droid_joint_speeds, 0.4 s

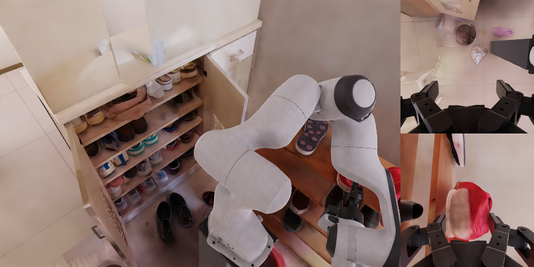R joints -85 71 -51 -142 137 42 65, -212 -711 58, 41 -91 0, 1 0 100, 59. L joints 0 -40 1 -152 0 113 46, 337 305 314, 1 -1 -100, -100 2 -1, 85. Camera -192 0 862, 49 -45 -75, -68 -74 0

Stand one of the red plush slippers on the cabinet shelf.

[0.06, 0.03, -0.11, -0.03, -0.14, -0.12, -0.02, 0.78, 0.00, 0.00, 0.00, 0.00, 0.00, 0.00, 0.00, 0.00]
